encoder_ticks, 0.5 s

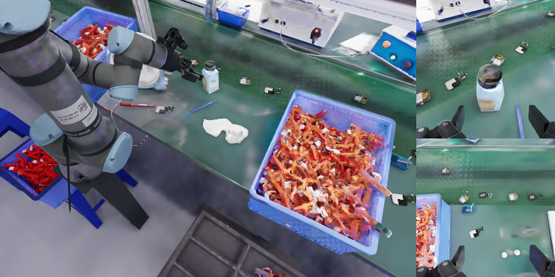R joints -72 -54 -112 -78 82 15, 373 -535 409, 46 0 -89, 2 -100 1, 88. L joints -75 -88 -151 11 60 32, 470 326 146, 69 -33 -65, -47 -88 -4, 87. Camera -88 -82 698, 48 30 -82, 54 -84 0
1230,1439,770,1161,2978,2217,88,1198,1048,326,2170,2729,2415,87

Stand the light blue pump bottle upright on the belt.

1230,1439,770,1161,2978,2217,88,1132,938,354,2295,2816,2313,87
